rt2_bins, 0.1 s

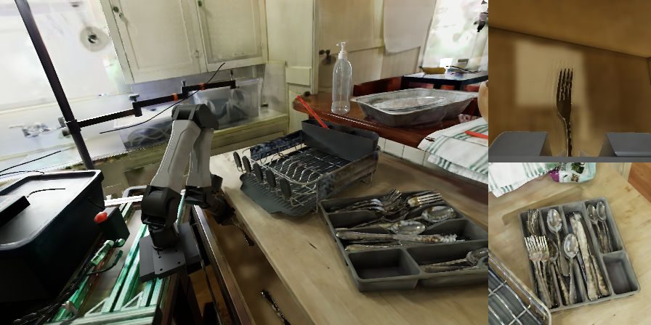R 241 194 -167, 48 43 -76, 86 -5 51, 15. Camera 51 -532 444, 30 85 -43, 92 -38 -11

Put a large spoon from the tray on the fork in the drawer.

0 125 128 132 127 133 130 200
